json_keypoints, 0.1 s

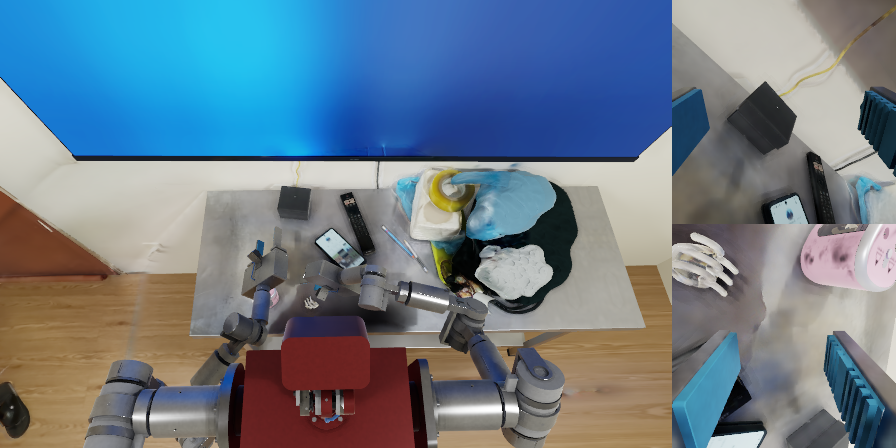R 357 48 107, 17 56 -81, 21 78 58, 44. L 468 166 188, 97 -1 -23, 16 -69 71, 74. Camera -36 -6 1311, 44 -2 -90, -2 -100 1
{"right": {"points": [336.1, -18.9, 204.4, 350.3, 22.7, 88.2, 363.8, 73.2, 125.8]}, "left": {"points": [351.5, 167.1, 216.2, 475.7, 133.3, 221.3, 460.6, 198.1, 155.0]}}

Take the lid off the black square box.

{"right": {"points": [336.4, -18.7, 204.1, 350.5, 22.8, 87.8, 364.0, 73.6, 125.6]}, "left": {"points": [354.3, 165.6, 215.3, 478.5, 131.7, 220.3, 463.1, 196.0, 153.4]}}
